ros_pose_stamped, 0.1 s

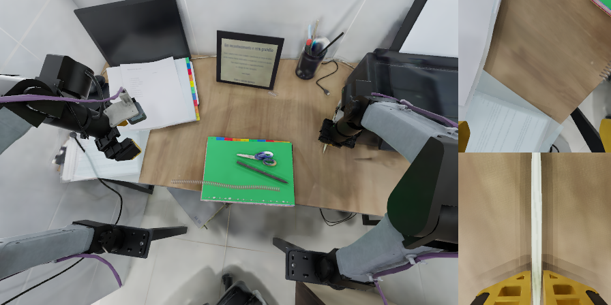R 391 -339 19, 13 -5 -99, -30 -95 1, 4. L 282 259 174, 18 -21 -96, -77 -64 0, 92. Camera 96 -63 628, 34 9 -94, 12 -99 -5
right_pose: {position: {x: 0.3910, y: -0.3387, z: 0.0186}, orientation: {x: 0.986, y: -0.150, z: 0.069, w: 0.015}}
right_gripper: {position: 0.0044}
left_pose: {position: {x: 0.2815, y: 0.2589, z: 0.1737}, orientation: {x: 0.895, y: -0.422, z: 0.130, w: 0.059}}
left_gripper: {position: 0.0918}

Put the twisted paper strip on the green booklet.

right_pose: {position: {x: 0.3907, y: -0.3368, z: 0.0517}, orientation: {x: 0.986, y: -0.146, z: 0.076, w: 0.012}}
right_gripper: {position: 0.0000}
left_pose: {position: {x: 0.2817, y: 0.2588, z: 0.1738}, orientation: {x: 0.895, y: -0.422, z: 0.130, w: 0.059}}
left_gripper: {position: 0.0926}
